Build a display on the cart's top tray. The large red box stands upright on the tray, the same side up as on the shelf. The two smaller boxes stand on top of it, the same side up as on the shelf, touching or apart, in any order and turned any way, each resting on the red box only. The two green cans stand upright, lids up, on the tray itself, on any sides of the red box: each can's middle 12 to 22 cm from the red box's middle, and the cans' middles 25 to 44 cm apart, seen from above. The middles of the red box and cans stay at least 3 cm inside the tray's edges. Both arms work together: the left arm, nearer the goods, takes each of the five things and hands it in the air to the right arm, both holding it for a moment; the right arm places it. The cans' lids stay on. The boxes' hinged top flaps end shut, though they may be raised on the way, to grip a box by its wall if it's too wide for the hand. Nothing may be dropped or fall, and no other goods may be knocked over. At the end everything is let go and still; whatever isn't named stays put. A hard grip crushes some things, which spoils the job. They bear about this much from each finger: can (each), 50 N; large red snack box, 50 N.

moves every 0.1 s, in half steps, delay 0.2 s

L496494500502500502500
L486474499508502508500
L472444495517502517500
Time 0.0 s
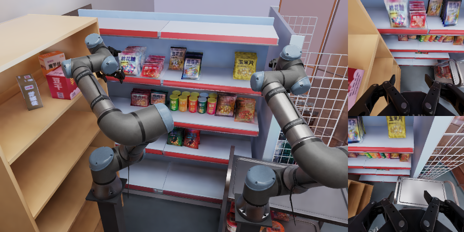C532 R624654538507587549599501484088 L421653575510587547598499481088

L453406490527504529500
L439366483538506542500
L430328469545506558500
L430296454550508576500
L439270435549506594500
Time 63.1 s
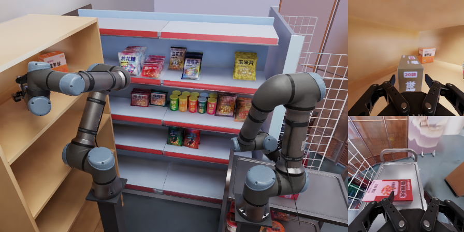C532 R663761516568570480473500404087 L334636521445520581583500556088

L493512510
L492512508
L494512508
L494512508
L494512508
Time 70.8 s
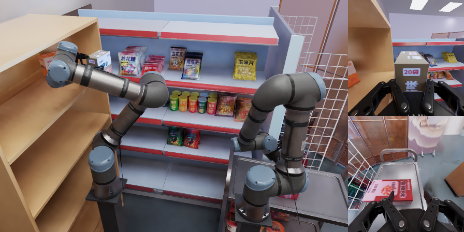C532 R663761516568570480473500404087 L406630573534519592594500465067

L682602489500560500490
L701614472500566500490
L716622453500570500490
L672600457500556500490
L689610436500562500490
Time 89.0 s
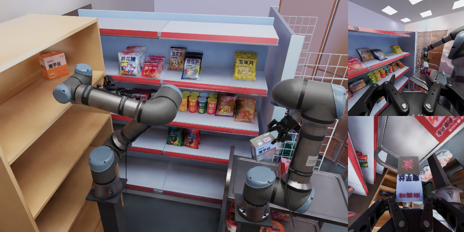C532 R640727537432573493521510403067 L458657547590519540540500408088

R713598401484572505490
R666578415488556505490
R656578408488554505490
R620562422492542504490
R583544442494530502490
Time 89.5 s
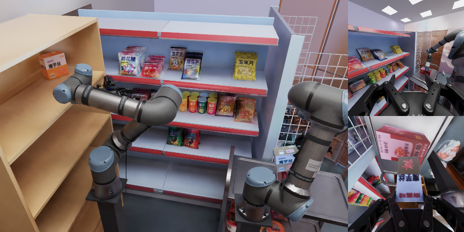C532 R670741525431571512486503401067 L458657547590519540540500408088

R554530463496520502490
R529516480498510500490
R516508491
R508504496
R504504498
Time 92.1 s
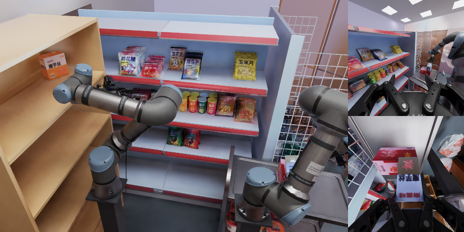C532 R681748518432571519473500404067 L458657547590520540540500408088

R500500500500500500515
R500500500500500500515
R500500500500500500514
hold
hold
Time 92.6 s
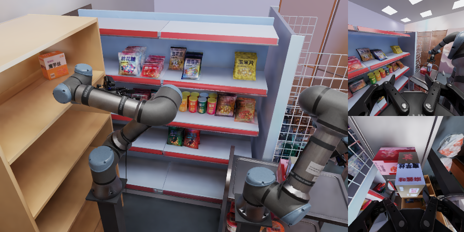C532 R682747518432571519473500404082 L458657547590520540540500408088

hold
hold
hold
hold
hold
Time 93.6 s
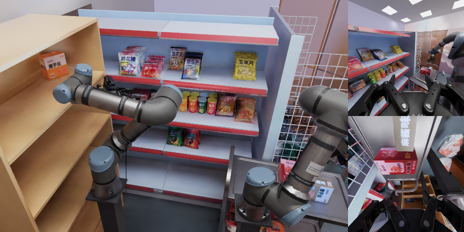C532 R685743517432571519473500404082 L458657547590520540540500408088

R549418483500500500506
R527450489
R514474493
R508486496
R504494498
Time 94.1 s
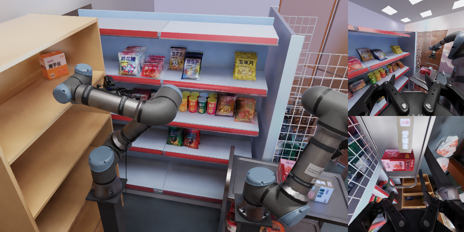C532 R693729515432571519473500404088 L458657547590520540540500408088

R502496500
hold
hold
hold
hold
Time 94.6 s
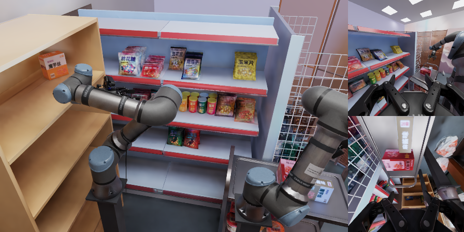C532 R694728515432571519473500404088 L458657547590520540540500408088

hold
R502508500500500498500
R506526498498498492500
R512552495493496484500
R522582493491494476500
R532610490486492467500
R542634490484492457500
R552648489481492449500
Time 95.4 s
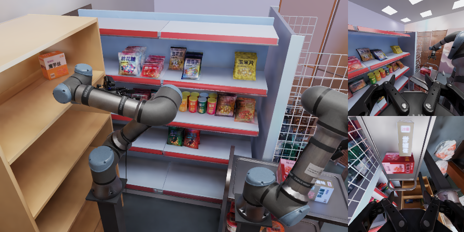C532 R695734514437576516475499403088 L458657547590520540540500408088

R562654489479494443500
R568652489479496439500
R572644488481500435500
R572628490485502435500
R570610490487506437500
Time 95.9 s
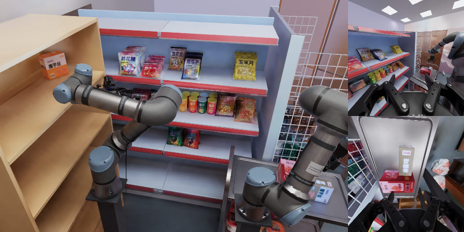C532 R704756513461592505478496403088 L458657547590520540540500408088

R564590493491508440500
R556570493493508448500
R546552494496508456500
R532536494496506468500
R520522495497504480500
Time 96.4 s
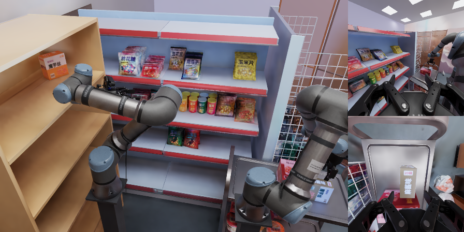C532 R714771512491600501474499403088 L458657547590520540540500408088

R510514497497502488500
R504508498498502494500
R502506498
R500504498
R500504498
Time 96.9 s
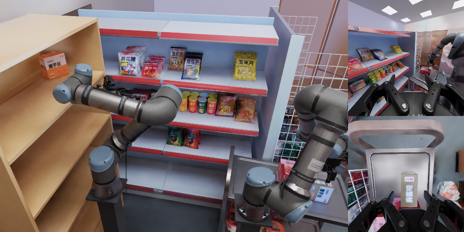C532 R716773511500600500472500404088 L458657547590520540540500408088

hold
hold
hold
hold
hold
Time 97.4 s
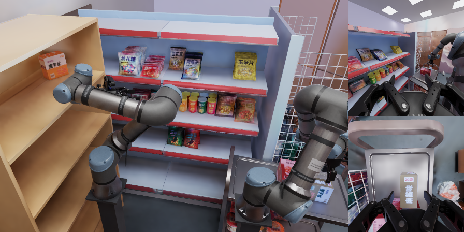C532 R716774511500600499472499404088 L458657547590520540540500408088

hold
R498510500
R498522500
R498534500
R496542500
R494548500
R496540500
R496542500
R498542500
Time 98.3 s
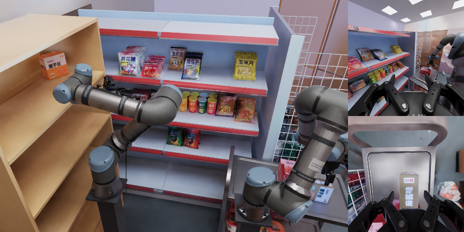C532 R716779511500600499472499404088 L458657547590520540540500408088

R498544500
R498548500
R498540500
R498540500
R500542500
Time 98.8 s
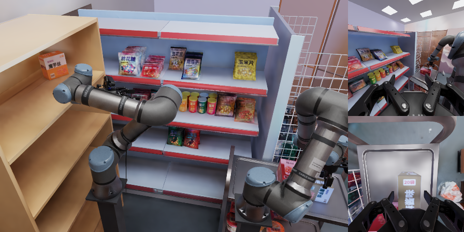C532 R716786511500600499472499404088 L458657547590519540540500408088

R500536500
R500532500
R500528500
R500520502502502500460
R502514502502502500460
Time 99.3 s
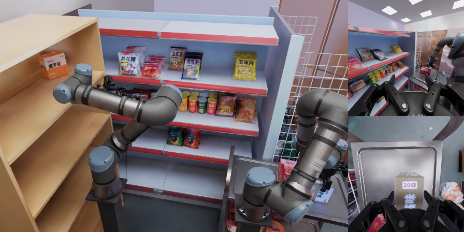C532 R715791511500600499472499404088 L458657547590519540540500408088

R502508502502502500460
R502504502
R502502502500500500460
R502500500500500500460
R502500500500500500460
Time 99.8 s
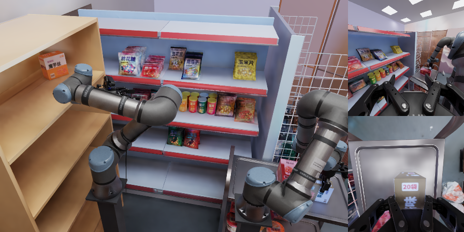C532 R715793511500600500471500404067 L458657547590519540540500408088

R500500500500500500460
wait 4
R500482500
R500464500
R498442500
R498422500
R494392502497500490490
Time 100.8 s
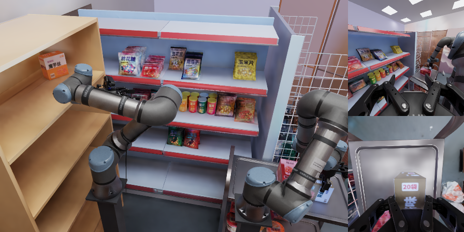C532 R715791511499600500471500404067 L458657547590519540540500408088

R488364505495500480490
R480352507490500464490
R474346507488500453490
R466358508485500445490
R462368508485500441490
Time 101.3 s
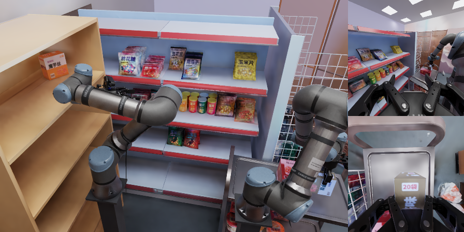C532 R714773512509600497471499404067 L458657547590519540540500408088

R458384510485500439490
R455396512483498437490
R453410512483498437490
R451420513483498437490
R447430515485498437490
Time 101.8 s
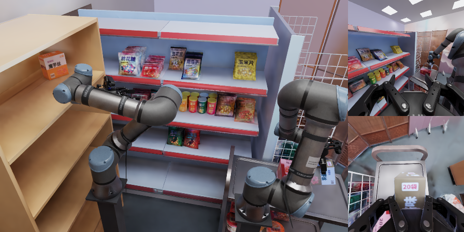C532 R707756513538592488472499404067 L458657547590519540540500408088

R445438515485498435490
R447450515485498441490
R451458513487498445490
R459468512490498454490
R461472512490498456490
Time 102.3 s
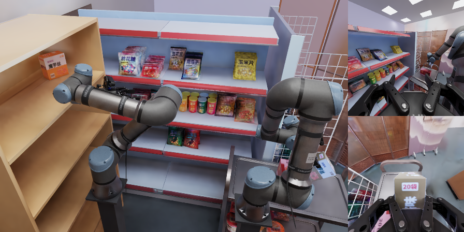C532 R699747514565574481472499404067 L458657547590519540540500408088

R461476512490500458490
R468482510492500468490
R466486510492500468490
R466490510492498468490
R464492510490498466490
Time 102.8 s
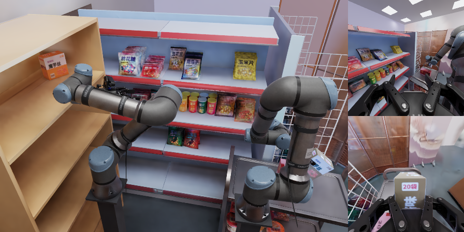C532 R694743516578558477472500404067 L458657547590519540540500408088

R462494510490498466490
R464494510490498466490
R464496510490498468490
R464498510492498468490
R464500510492498470490
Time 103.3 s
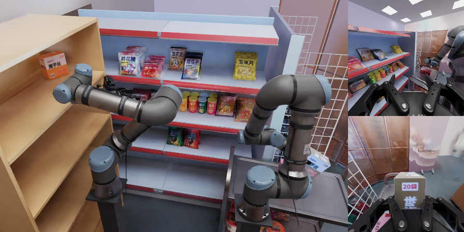C532 R688743517587543475472500404067 L458657547590519540540500408088

R464502510492498470490
R465502512492498470490
R465504512492500470490
R465506512492500470490
R465510512492500470490
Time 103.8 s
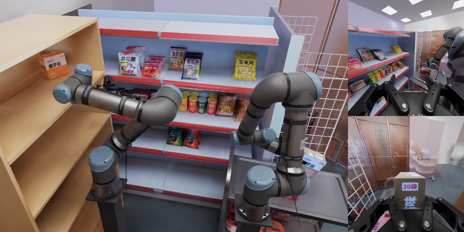C532 R683743518592528474473500404067 L458657547590519540540500408088

R465512512492498470490
R472510509495498476490
R474512507495498478490
R476512507495498482490
R476512505495500482490
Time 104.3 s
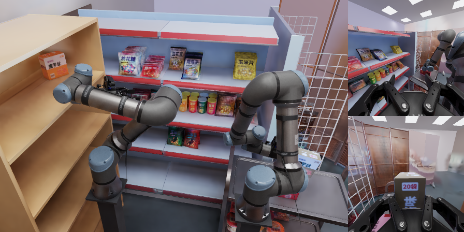C532 R678745519595513473473500404067 L458657547590519540540500408088

R478512505495500484490
R480514505497500488490
R484516505497500490490
R486516505498500494490
R488516505
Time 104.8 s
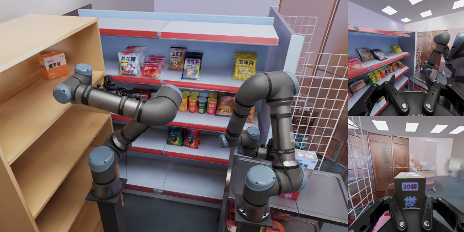C532 R675747520596505473473500404067 L458657547590519540540500408088

R490516503500500496490
R492514502
R492512502
R492512502
R494510502500500498490
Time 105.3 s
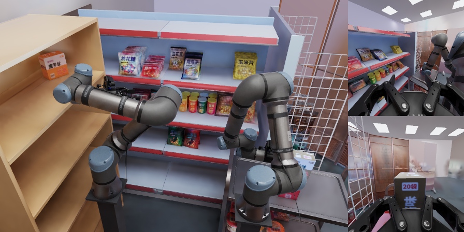C532 R674749521596503473473500404067 L458657547590519540540500408088

R494510502
R494510502
R494508502500500498490
R494508502
R496508502
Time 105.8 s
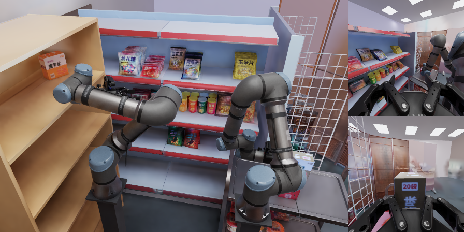C532 R673751521596502473473500404067 L458657547590519540540500408088

R496506502498500498490
R496506502
R496506502
R494506500
R494508500
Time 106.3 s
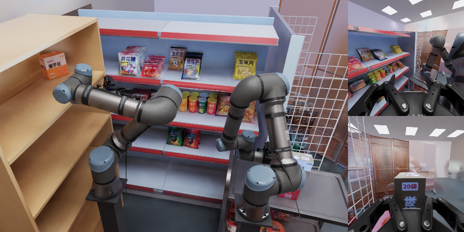C532 R672752521596501473473500404067 L458657547590519540540500408088

R494508500500500498490
R496506502
R498504502
hold
hold
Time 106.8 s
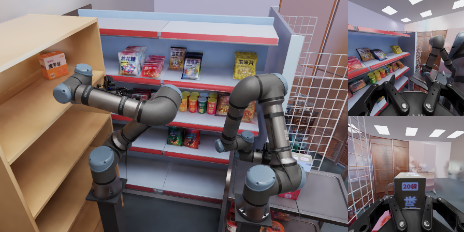C532 R672753521596500473473500404067 L458657547590519540540500408088

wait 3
R500502500
R498504500
R498506500
R498508500
R498508500
R500508500
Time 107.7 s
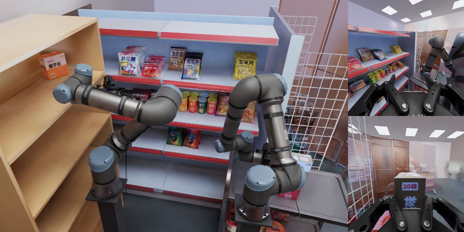C532 R671753521596500473473500404067 L458657547590519540540500408088

R500508500
R500508500
R500508500
R498508500
R498508500
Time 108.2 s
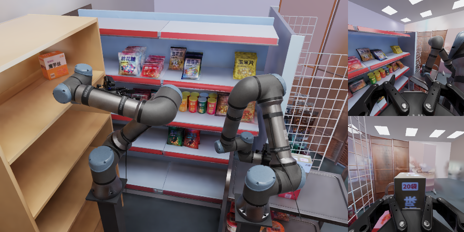C532 R671755521596500473473500404067 L458657547590519540540500408088

R498510500
R498510500
R500510500
R500508500
R500508500
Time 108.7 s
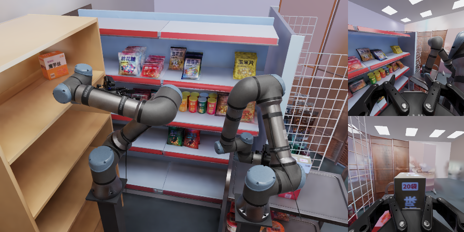C532 R671756521596500473473500404067 L458657547590519540540500408088

R500508500
R498508500498502500490
R498510500
R498510500
R500508500
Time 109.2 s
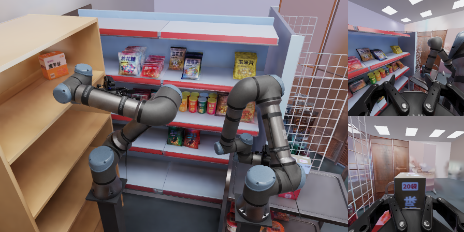C532 R671757521596500473473500404067 L458657547590519540540500408088

R500508500
R500506500
R500508498
R500508498
R500508498
